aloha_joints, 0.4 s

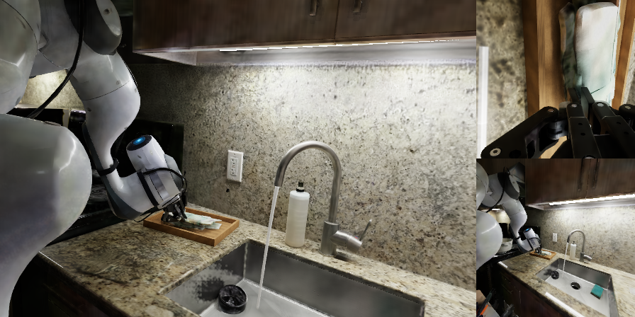R joints 51 46 -30 -113 -22 190 142, 667 298 56, 61 8 -79, 78 11 61, 8. Camera -62 -329 440, 85 50 -18, 52 -85 8
[0.885, 0.797, -0.520, -1.969, -0.383, 3.324, 2.473, 0.09]

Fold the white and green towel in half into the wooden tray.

[0.880, 0.796, -0.518, -1.969, -0.383, 3.323, 2.468, 0.03]
